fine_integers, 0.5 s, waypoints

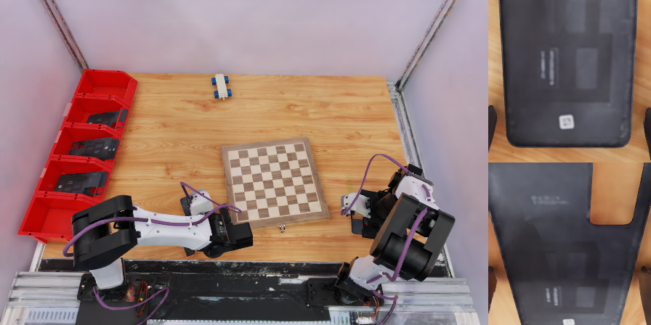R 193 -433 14, 1 13 -99, 99 -10 0, 91. L 150 75 18, 57 25 -78, 41 -91 0, 91. Camera -157 -26 992, 49 0 -87, 2 -100 1
19316,-43314,1435,-22647,-20432,-1443,9136,15018,7528,1790,-27837,-5901,-9709,9091

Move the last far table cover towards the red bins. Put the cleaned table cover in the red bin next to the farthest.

19447,-43129,2313,-22669,-20533,-1594,6246,14674,7783,2079,-28077,-6048,-9428,6240
